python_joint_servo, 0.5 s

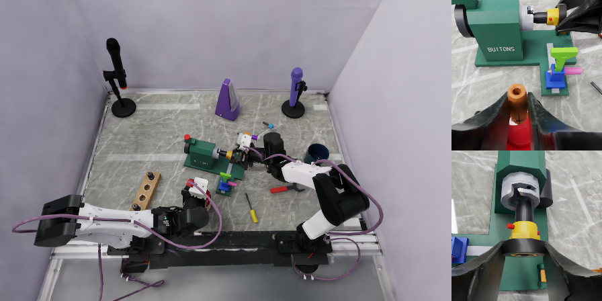R joints 25 91 38 25 -41 -30, 318 -52 116, 33 88 -34, 94 -27 20, 46. L joints -85 64 27 1 -65 -29, 165 74 154, 94 -25 -24, -27 -96 -4, 22. Camera -165 17 978, 51 -4 -86, -2 -100 3
right.servo_j([0.439, 1.588, 0.665, 0.437, -0.720, -0.532])
right.gripper.move(0.046)
left.servo_j([-1.482, 1.117, 0.468, 0.026, -1.138, -0.514])
left.gripper.move(0.022)

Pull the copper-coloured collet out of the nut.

right.servo_j([0.372, 1.617, 0.736, 0.304, -0.878, -0.402])
right.gripper.move(0.000)
left.gripper.move(0.000)
